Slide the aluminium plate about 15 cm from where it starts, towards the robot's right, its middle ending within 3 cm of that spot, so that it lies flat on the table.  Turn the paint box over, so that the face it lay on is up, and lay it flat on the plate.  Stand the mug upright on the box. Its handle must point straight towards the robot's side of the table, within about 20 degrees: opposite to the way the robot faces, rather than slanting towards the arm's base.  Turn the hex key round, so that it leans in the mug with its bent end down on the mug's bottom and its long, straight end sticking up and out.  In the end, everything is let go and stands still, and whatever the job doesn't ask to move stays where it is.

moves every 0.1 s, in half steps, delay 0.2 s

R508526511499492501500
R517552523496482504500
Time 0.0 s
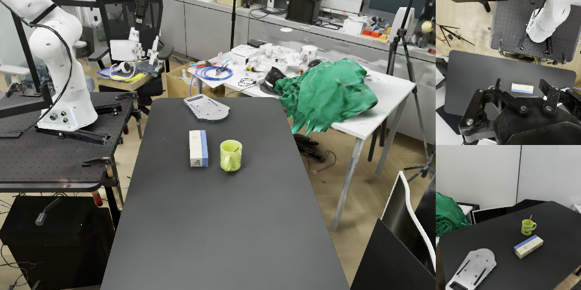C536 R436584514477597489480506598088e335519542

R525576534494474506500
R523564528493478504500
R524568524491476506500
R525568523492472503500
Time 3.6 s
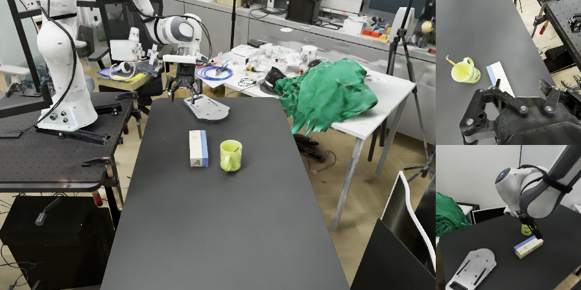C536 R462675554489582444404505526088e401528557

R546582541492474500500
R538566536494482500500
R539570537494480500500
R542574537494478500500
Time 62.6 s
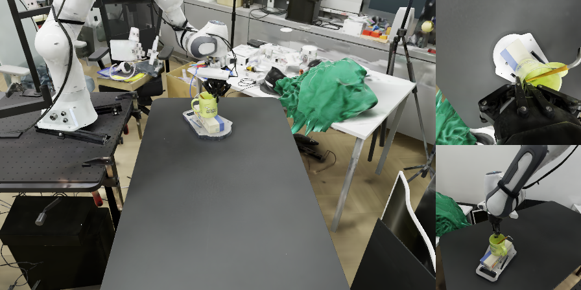C536 R497689596500600499403501526006e420544558

R501498496
R500498497
hold
hold
hold
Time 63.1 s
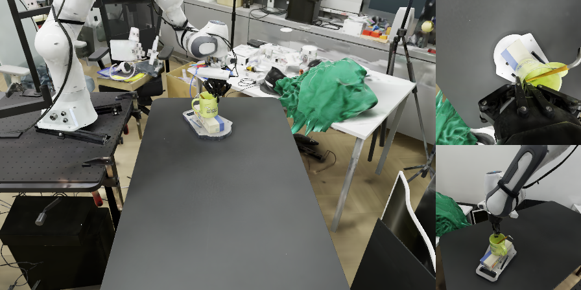C536 R497689595500600499404501526006e420544558

hold
R499498499500498500524
R499498499500500500524
R499498499500500500523
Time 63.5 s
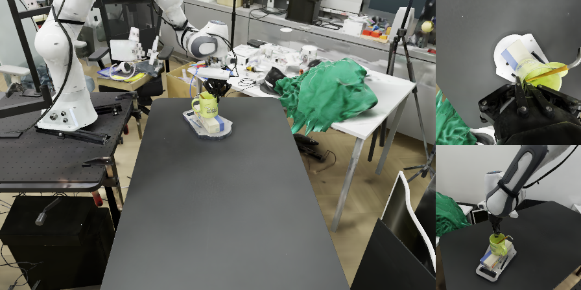C536 R497688595500600499403501526006e420543558

R497502500500500500514
R494506500501500501505
R494508500
R494508500
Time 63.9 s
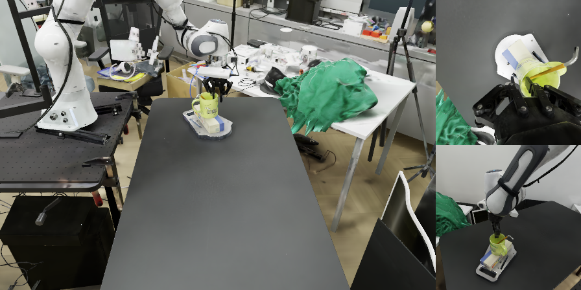C536 R498687595501600499403501525030e419543558

R494508500
R496508501
R497506503
R500504503
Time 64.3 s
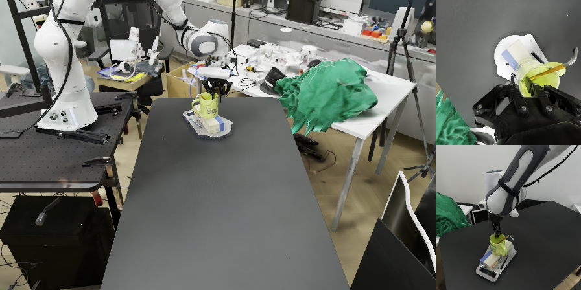C536 R497688595500600499403500525030e419543557

R503504503
R501474504
R501444504
R493420504492508503500
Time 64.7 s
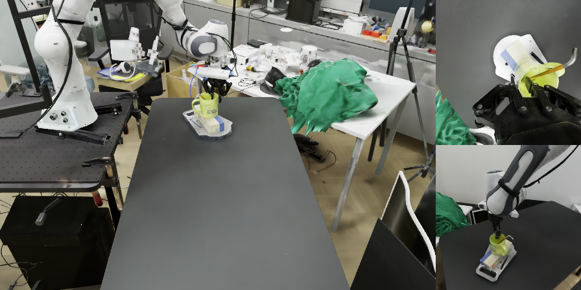C536 R497687596500600500403500526030e418542557

R483404503484514507500
R475412503474524511500
R470428507469532511500
R472444506465536513500
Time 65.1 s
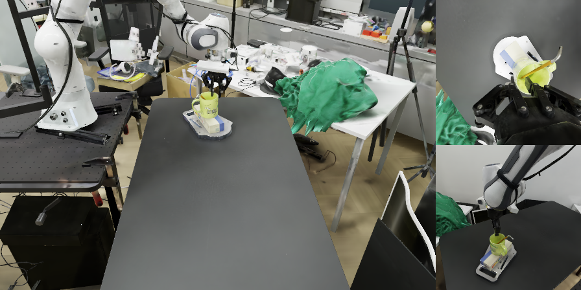C536 R495678596496600496404498529030e415539558

R476456501463536511500
R482460496460536511500
R486462491459536510500
R492464491459536510500
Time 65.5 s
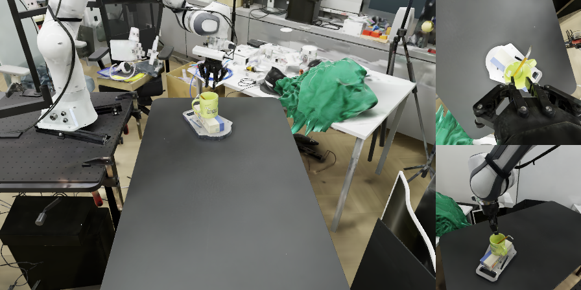C536 R488671598485597483410494544030e412537562

R494468491459536510500
R506480492467526504500
R516490493476516498500
R521498490482510496500
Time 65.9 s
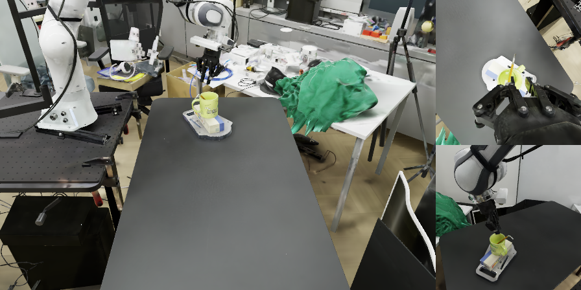C536 R483666599473592472419494558030e413539566

R521498487484508496500
R521496487486506494500
R520494489487504493500
R516496493489504494500
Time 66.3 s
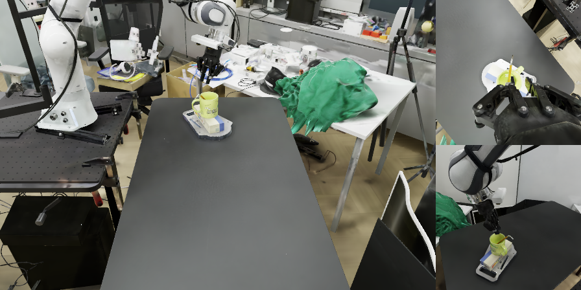C536 R484666598472591470420495560030e414541568

R508498497493502496500
R504500499
hold
hold
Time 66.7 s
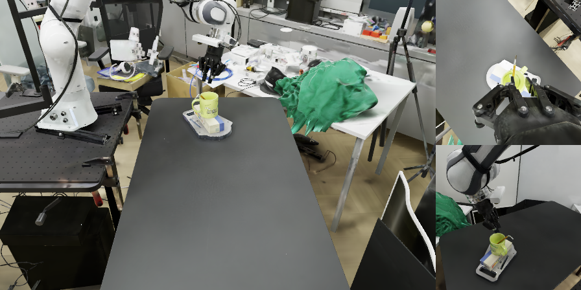C536 R486666598474590466421501561030e414541569

hold
hold
hold
hold
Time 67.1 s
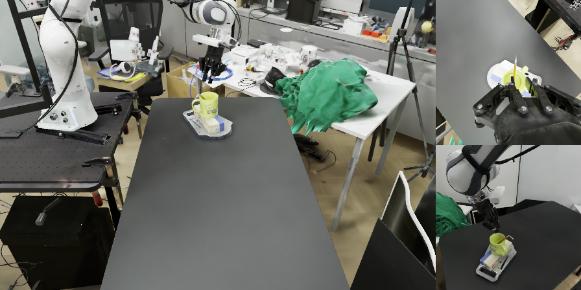C536 R486666597474590466421501562030e414542569

R490512484
R482524470
R476536456
R473544450503500500500
R475548457
R478550466506500497500
R482546476506498497500
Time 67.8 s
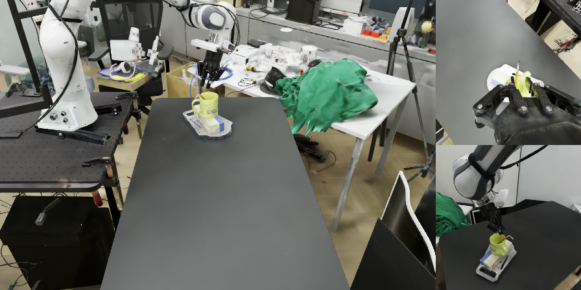C536 R483671591472589464422500563030e415542568

R483542483506498497500
R487536487506498497500
R490532490504498496500
R494524491504498496500
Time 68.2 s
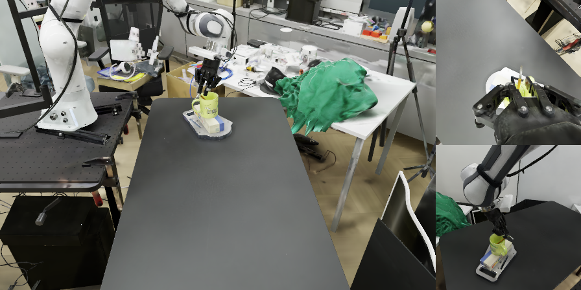C536 R480677588472589465422500563030e415542567

R496516496504498496500
R499510499504498496470
R499506499504498496470
R499506499504498496473
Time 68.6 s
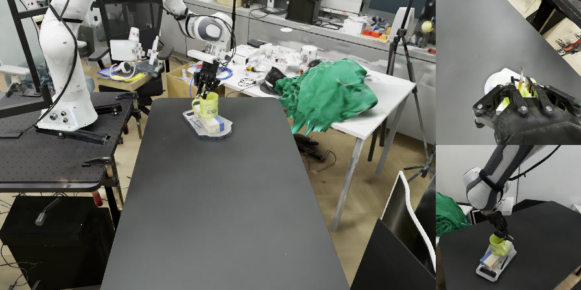C536 R479679587472589465422500563028e416542567

R497504497503500497483
R497500497503500497492
R497500497503500500493
R499500499503500500493
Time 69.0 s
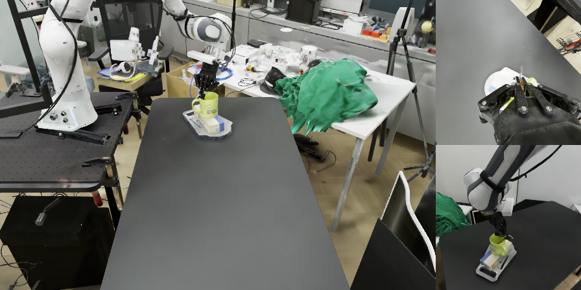C536 R480680587473590466422500562008e416542567

hold
hold
hold
hold
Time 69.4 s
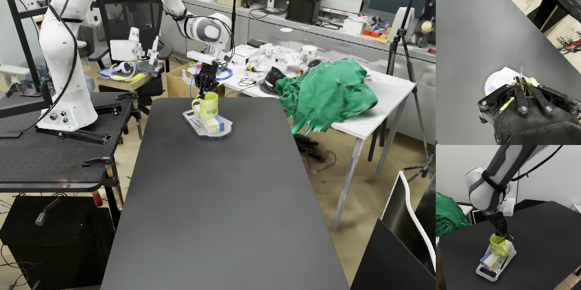C536 R480680587474590467422500562008e415541566

R493470499
R487442496
R476398484504500501493
R465362473507500501493
R456350453514504503493
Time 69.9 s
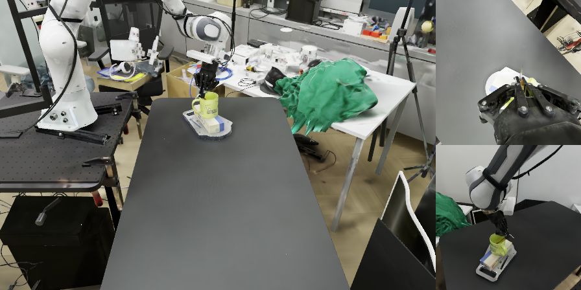C536 R480676586475591467422501562008e412538564

R448352439520508503493
R454402425530510504493
R461450415537512503493
R471488428535512504493
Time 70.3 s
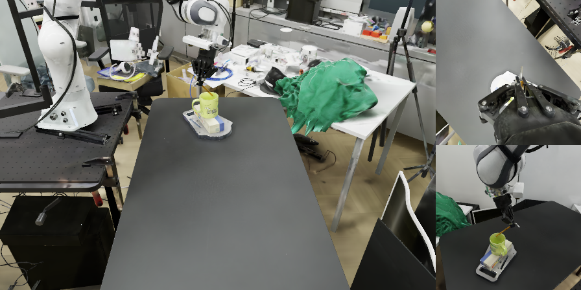C536 R477657577475593475423497564008e402529558

R482512431538512502493
R490520436540512500493
R496516448535510499493
R500520446537510497493
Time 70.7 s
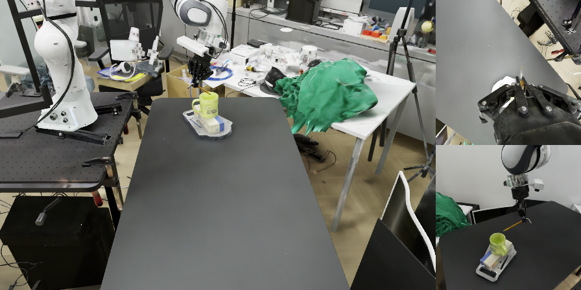C536 R473658562472596496429482568008e396524549

R503524446538510496493
R503528449537510497493
R506542449535510499493
R510556453534510497493
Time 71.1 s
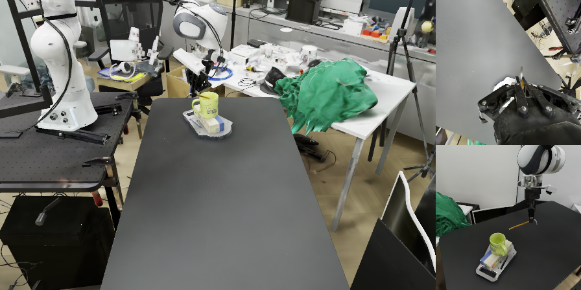C536 R473661552473596512432473568008e396524545

R516570456534508497493
R517558472525506497493
R518566479521504499493
R524570485521504499493
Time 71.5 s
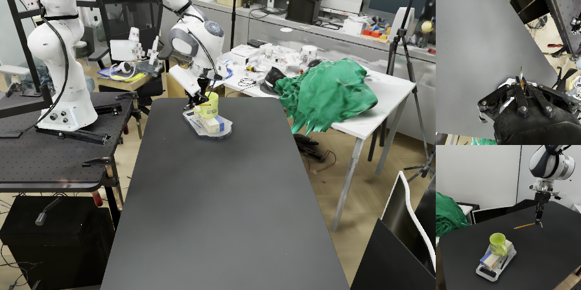C536 R471669543475593527435463567008e401527539

R530580485523504497493
R531566489520504497493
R533572485520504497493
R533576485520506497493
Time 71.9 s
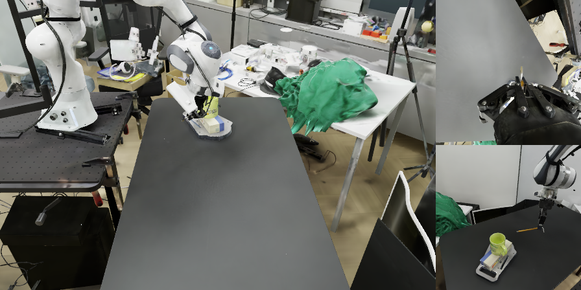C536 R470680539476591535437458565008e407532535

R534584483523506497493
R534570489520504497493
R535576487520504497493
R537580486520504497493
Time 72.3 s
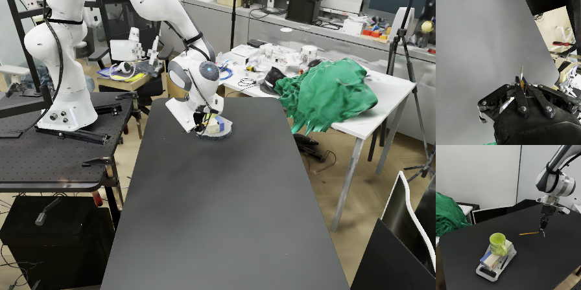C536 R470690534477588542439453564008e414539530

R537588483521506496493
R534574489518506496493
R534572492518504496493
R534564494517504497493
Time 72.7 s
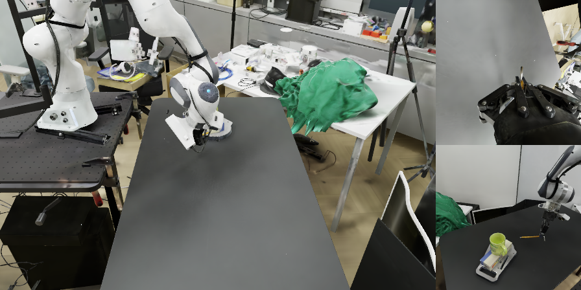C536 R470701530478585548440449562008e420547524

R537558497516504496493
R534552500516504496493
R534544503514502497493
R531530506513502496493
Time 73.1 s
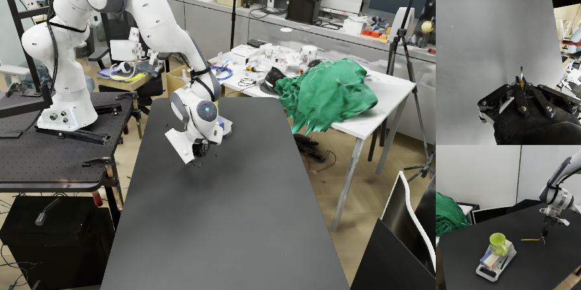C536 R470709527479583552441447561008e424554519

R530524510511502497493
R528520514511500497493
R528520514508500497493
R527520516508500497493
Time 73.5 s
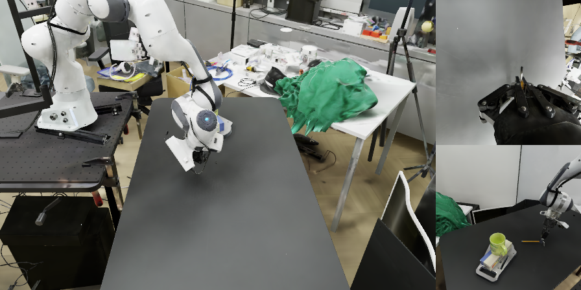C536 R471714526479582554441446560008e426559516

R525522514508500497493
R524522513508502497493
R525518511508502497493
R525512511508502497493
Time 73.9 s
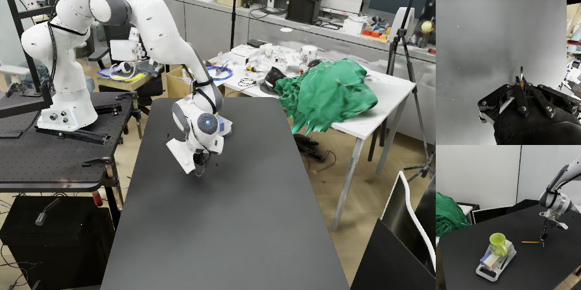C536 R471716526479581554441445559008e427561516

R525508511507502496493
R525506511507500496493
R524504513507500496493
R524504513506502497493
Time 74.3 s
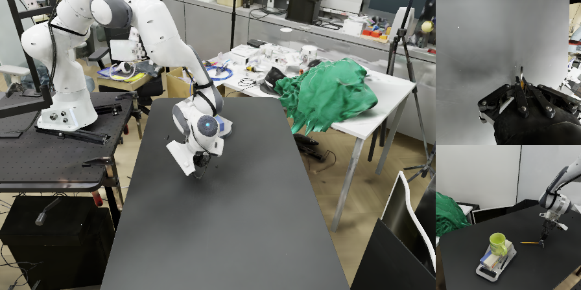C536 R471717526480581555441445559008e427562515

R520504511507502499493
R511502509
R506502506
hold
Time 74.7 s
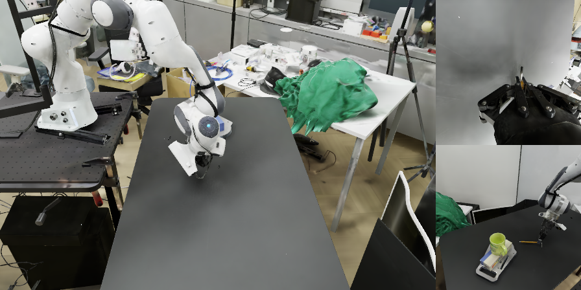C536 R474718527481580556441445559008e428564515

hold
R497496500
R496496499
R497496497
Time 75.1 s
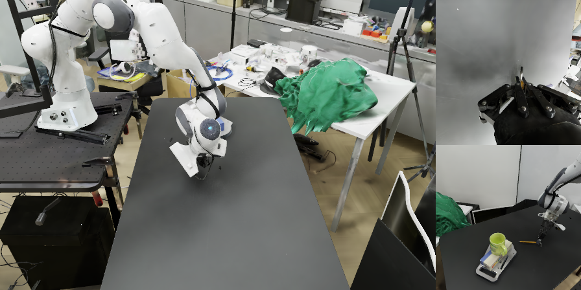C536 R475718528481579558441444558008e428565515

R497496497
R497496497
R497496497
R499496499
R497496500
R499496501499498501514
R499496501499498501509
R499496501497498500509
R499498499
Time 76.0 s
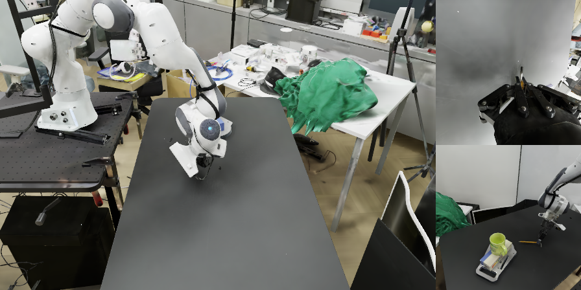C536 R474718528481579558441444558016e428565515

hold
R496502499
R494502500
R494502500
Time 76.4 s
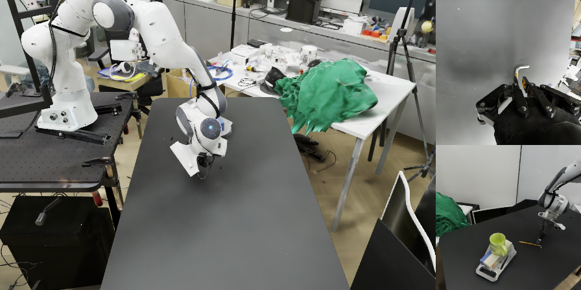C536 R475717528481580557441444558016e428564515

R496502499
R496502499
R503474489
R509448480494498500500
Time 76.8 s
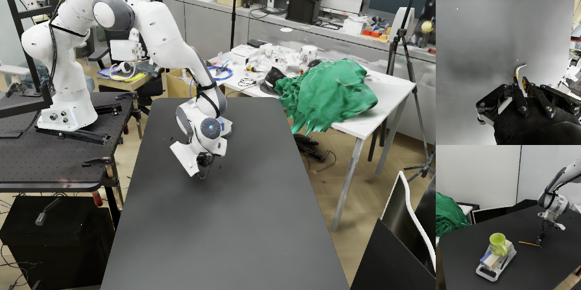C536 R474717528480580557441444558016e428564516

R517448494480494497500
R523456514467490498500
R524474535456488498506
R525492548449486497506
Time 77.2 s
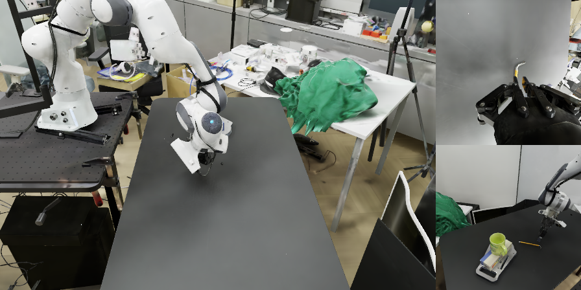C536 R477712526481583552438449559016e427560520

R524502550448486496506
R522506543448486496500
R522504537449486494500
R525504531449488494500
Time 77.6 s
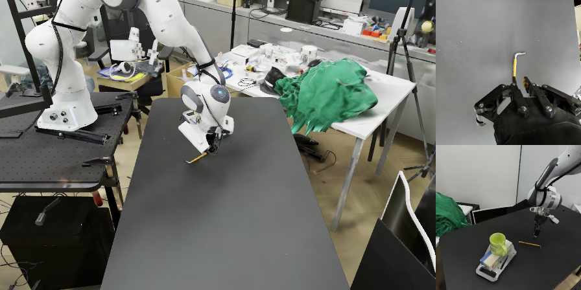C536 R481711534479594527431466564024e428554535

R518502518465494496500
R518504516467494496505
R518504510470494496505
R518506507469496494500
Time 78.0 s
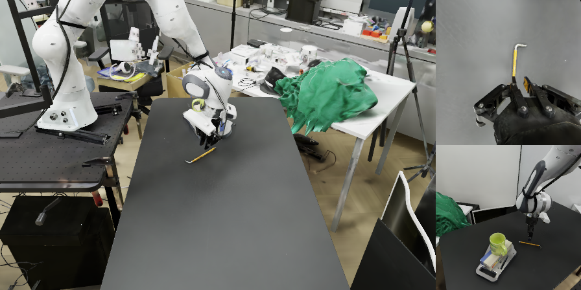C536 R485711540480598504425482564027e428553550

R516508507477498494500
R514512509479498496500
R513516504480498497500
R516518501480498497500
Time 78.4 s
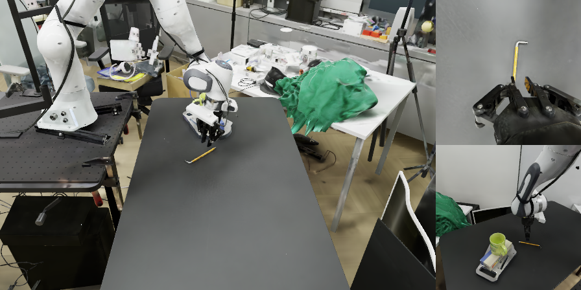C536 R486709542481598493423490563029e427553558

R517520506479498496500
R520520509479496496500
R521520507482498496500
R520520503487498496500
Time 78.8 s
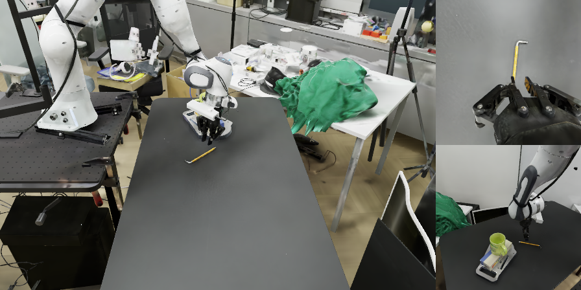C536 R487709544482597484421496561029e426553564

R520522497492500497500
R518522493494502497500
R518520490494502497500
R518520493
